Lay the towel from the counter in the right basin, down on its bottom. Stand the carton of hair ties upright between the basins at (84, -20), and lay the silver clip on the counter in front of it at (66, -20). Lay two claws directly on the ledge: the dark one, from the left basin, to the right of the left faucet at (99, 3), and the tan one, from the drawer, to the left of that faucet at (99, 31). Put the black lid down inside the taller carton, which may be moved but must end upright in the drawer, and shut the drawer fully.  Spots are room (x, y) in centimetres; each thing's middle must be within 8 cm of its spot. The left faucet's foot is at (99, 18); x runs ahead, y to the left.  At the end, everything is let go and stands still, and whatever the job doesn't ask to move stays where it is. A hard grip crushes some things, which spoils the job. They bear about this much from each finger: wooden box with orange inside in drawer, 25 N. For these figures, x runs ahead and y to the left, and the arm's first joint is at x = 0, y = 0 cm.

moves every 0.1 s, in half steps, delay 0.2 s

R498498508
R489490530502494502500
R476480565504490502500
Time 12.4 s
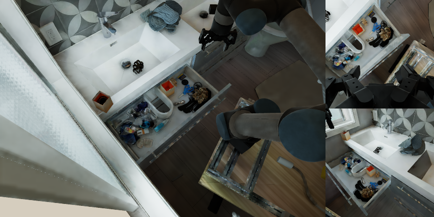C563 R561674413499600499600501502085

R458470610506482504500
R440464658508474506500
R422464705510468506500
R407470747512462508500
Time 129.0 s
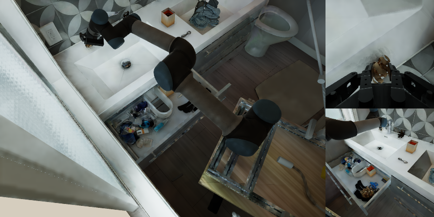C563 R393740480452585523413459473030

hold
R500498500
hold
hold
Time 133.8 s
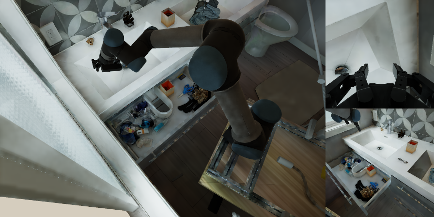C563 R431724416462591516413471460052

R622584337503484484500
R653592318503482482500
R681594311505480482500
R650574350505484486500
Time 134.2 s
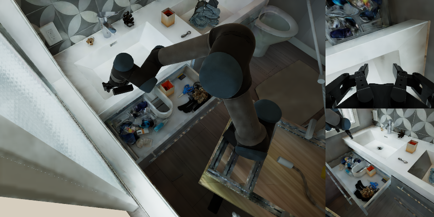C563 R447737391468594514414478453052

R678576339505482484500
R700574339505480482500
R663556372505484486500
R687558369505482484500
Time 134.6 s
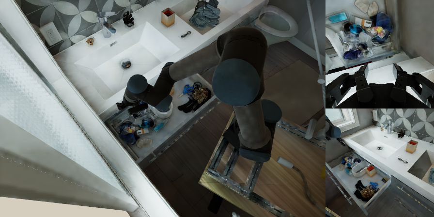C563 R468747372474596514417485447052

R701554373507482484500
R719552374507480484500
R676540405504484488500
R673534414504484488500
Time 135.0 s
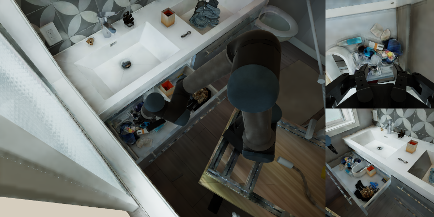C563 R490754356479597514420491440052

R665528426504486488500
R657524434504486488500
R640520443504488490500
R608514458504490492500
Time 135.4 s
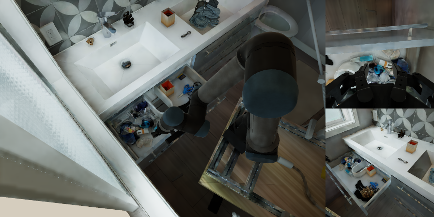C563 R511758345483598514424497435052

R571508473504494496500
R543504486
R522502493
R512500496
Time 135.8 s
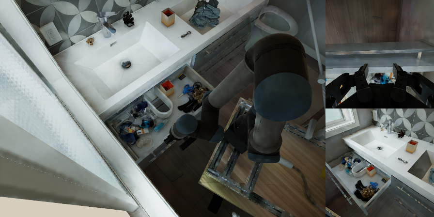C563 R523760341486598515426500433052

R506500498
hold
hold
hold
